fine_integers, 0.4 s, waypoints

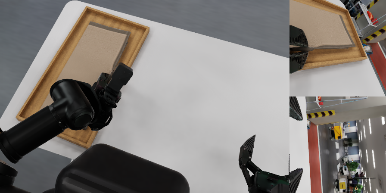R 427 -264 199, 100 7 -4, 7 -99 -10, 94. L 522 251 40, 73 25 -63, -6 -90 -42, 9. Camera -5 -60 1087, 43 15 -89, 34 -94 0
42702,-26431,19913,-21891,297,-20857,9440,52217,25122,3978,-25233,3167,-10847,920

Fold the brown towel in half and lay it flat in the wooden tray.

42702,-26431,19913,-21891,297,-20857,9440,52099,25061,3812,-25274,3223,-10750,0
